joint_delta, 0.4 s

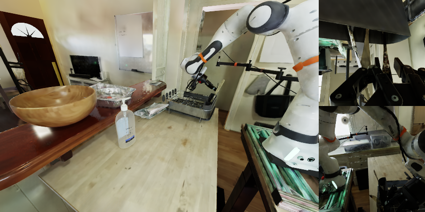R joints -30 33 -3 -97 -34 85 148, 326 -397 206, -83 -14 -55, 16 -99 1, 31. Camera 395 611 464, 34 -84 -43, -92 -40 4

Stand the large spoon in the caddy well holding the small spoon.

R519457514577548438465499
